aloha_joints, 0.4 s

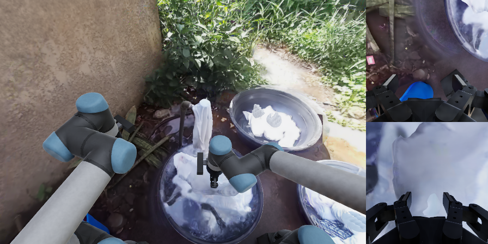R joints -155 -94 132 -127 -90 -58, 288 -54 230, 0 0 -100, 99 -13 0, 51. L joints -204 -116 117 -89 -91 17, 322 331 417, -4 0 -100, -66 -75 2, 85. Camera -46 80 1026, 66 -1 -75, -5 -100 -3
[-3.567, -2.031, 2.044, -1.553, -1.589, 0.291, 1.00, -2.704, -1.649, 2.297, -2.218, -1.574, -1.006, 0.60]

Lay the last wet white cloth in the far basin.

[-3.567, -2.031, 2.044, -1.553, -1.589, 0.291, 1.00, -2.706, -1.641, 2.309, -2.240, -1.574, -1.007, 0.10]
